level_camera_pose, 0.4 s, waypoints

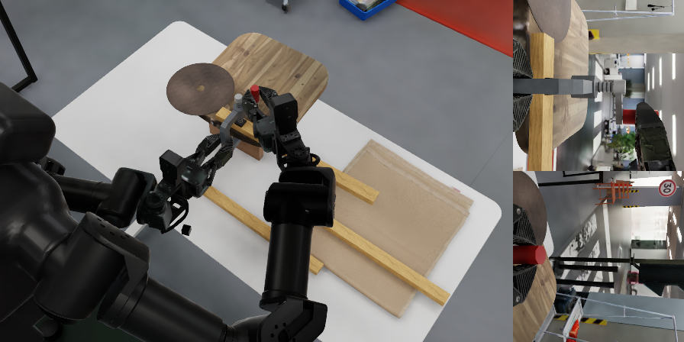R -13 931 813, -35 17 92, 93 -2 35, 18. L -81 1054 773, 56 7 83, 83 -1 -56, 14. Camera 1270, -1 84 54, 100 1 0
R497733453465517592593498535018 L480763443556507583583499444014

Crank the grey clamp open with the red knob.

R495733463465517592593498536000 L480764443556507582583499444000
